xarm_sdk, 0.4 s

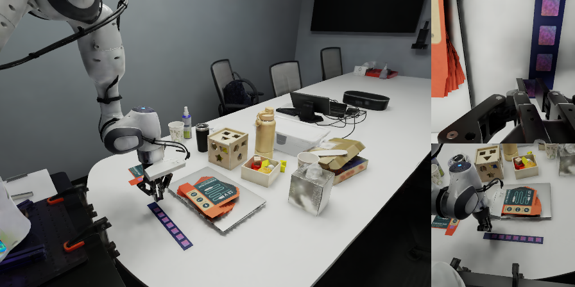R 437 64 39, 2 -1 -100, -100 1 -2, 18. Camera 123 -661 629, 57 69 -44, 77 -64 -2
arm.set_servo_cartesian([437.3, 63.9, 39.2, -179.0, -0.8, -90.5])
arm.set_gripper_position(170)

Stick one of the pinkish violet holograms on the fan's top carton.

arm.set_servo_cartesian([529.3, 25.4, 95.7, -178.5, -0.7, -94.0])
arm.set_gripper_position(0)
